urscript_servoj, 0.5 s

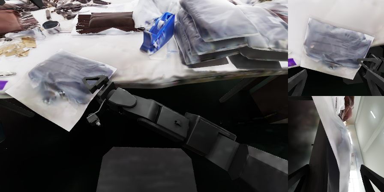R joints -25 3 64 -102 64 20 6, 444 219 13, 43 90 -2, 2 1 100, 84. L joints 130 -59 -115 106 109 35 -87, 527 319 239, 14 -3 -99, -14 -99 1, 99. Torso joints 160. Base. Camera 218 23 337, 52 1 -86, 2 -100 0
servoj([-0.4403, 0.0546, 1.1165, -1.7756, 1.1164, 0.3491, 0.1058]) # right
rq_move(40) # right
servoj([2.2646, -1.0230, -2.0074, 1.8425, 1.9048, 0.6109, -1.5123]) # left
rq_move(2) # left
set_torso([0.160])
set_base([0.000, 0.000, 0.0000])

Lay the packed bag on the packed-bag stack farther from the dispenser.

servoj([-0.4496, 0.0427, 1.1175, -1.7673, 1.1195, 0.3540, 0.1051]) # right
rq_move(159) # right
set_base([0.000, 0.000, 0.0003])
